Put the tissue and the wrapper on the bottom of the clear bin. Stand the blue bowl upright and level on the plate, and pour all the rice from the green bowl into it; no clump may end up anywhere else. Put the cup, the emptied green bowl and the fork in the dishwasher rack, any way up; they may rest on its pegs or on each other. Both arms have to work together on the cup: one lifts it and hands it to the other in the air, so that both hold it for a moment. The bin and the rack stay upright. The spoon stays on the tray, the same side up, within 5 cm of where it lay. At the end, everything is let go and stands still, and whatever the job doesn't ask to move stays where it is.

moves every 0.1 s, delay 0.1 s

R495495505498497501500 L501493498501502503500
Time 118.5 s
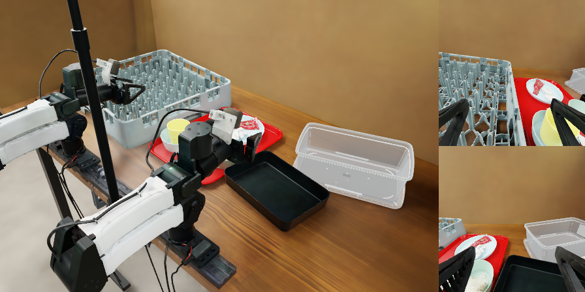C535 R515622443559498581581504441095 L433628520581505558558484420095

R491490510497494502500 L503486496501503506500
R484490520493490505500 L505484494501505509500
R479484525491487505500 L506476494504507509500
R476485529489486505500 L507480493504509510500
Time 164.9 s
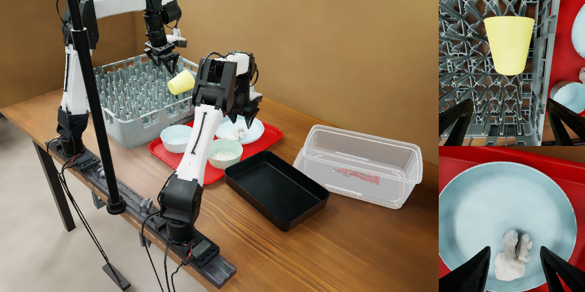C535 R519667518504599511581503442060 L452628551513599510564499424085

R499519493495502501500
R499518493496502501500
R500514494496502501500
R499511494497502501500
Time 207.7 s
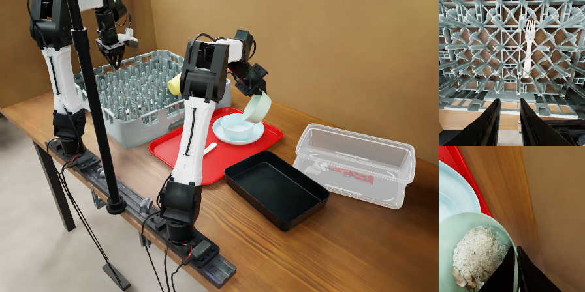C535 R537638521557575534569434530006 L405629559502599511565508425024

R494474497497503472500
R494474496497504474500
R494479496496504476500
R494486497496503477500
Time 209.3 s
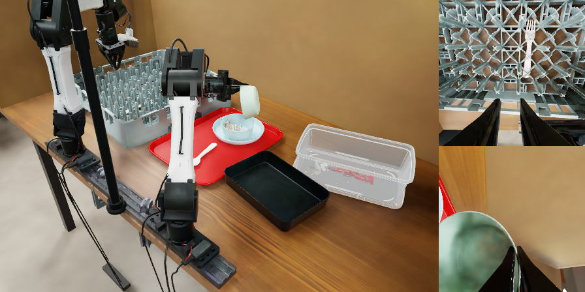C535 R523633526595517528506407537006 L405629559502599511565508425024

R491507496488503488500
R492507496489503489500
R494508496489502493500
R497509496489502496500
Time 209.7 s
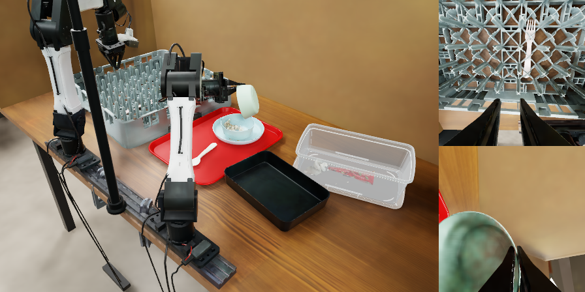C535 R521633526596507526495409541006 L405629559502599511565508425024

R499506497493502498500
R499505498496501499500
R499505498
R498505499
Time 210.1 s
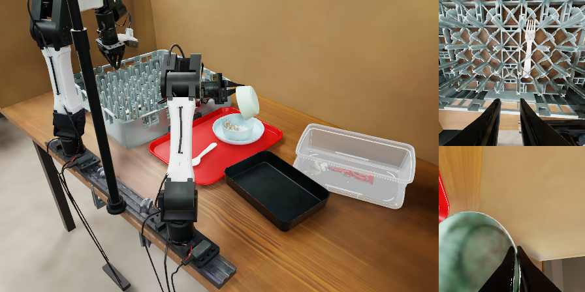C535 R521634525597506525494411545006 L405629559502599511565508425024

R498504499
R499503500
hold
hold
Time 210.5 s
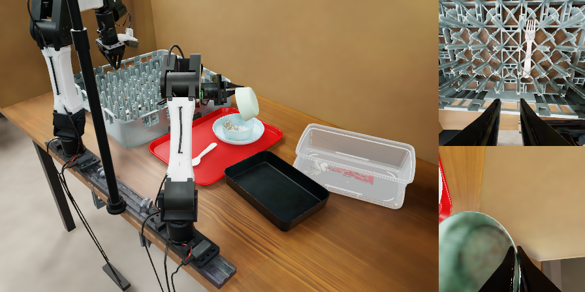C535 R520635525597507525494412547006 L405629559502599511565508425024

hold
R500477500503500500500
R500453500506500500500
R493431499512500505500
R493429500516500505500
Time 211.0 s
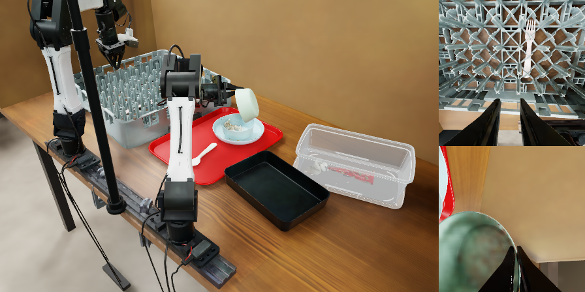C535 R520636524597510524495419558006 L405629559502599511565508425024

R494429502525500504500
R490425500527501508500
R481454501519500514500
R471466505525501520500
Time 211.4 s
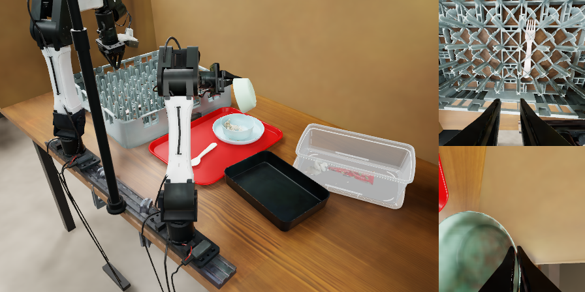C535 R516626523596517523500419558006 L405629559502599511565508425024

R476466508531501518500
R476479512533503521500
R474498510524503523500
R480501511522503519500
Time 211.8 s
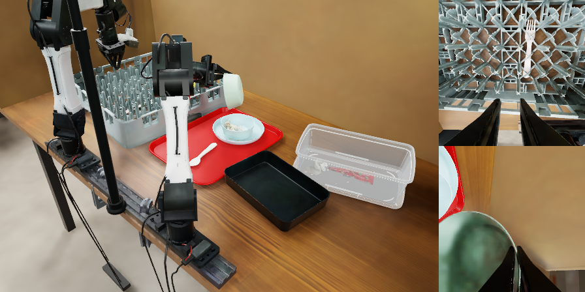C535 R508623523592531524516414549006 L405629559502599511565508425024

R474501513523502521500
R471495509520502523500
R466490509521502526500
R462490510522502528500
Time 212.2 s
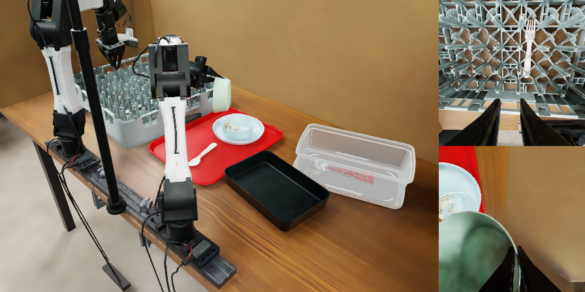C535 R500626524586543526530414542006 L405629559502599511565508425024

R461493509520503529500
R461495509518503530500
R460494509518503531500
R459491508518502531500
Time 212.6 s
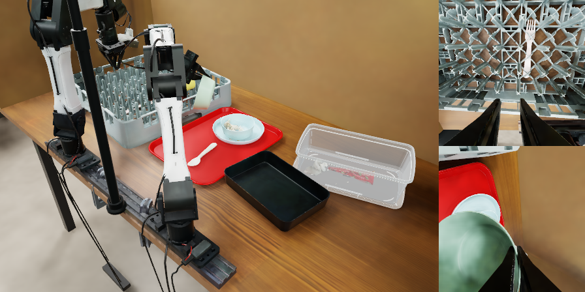C535 R487625525571562533555422529006 L405629559502599511565508425024

R459489508517502531500
R458486507516501531500
R458488510515501531500
R457493511513501531500
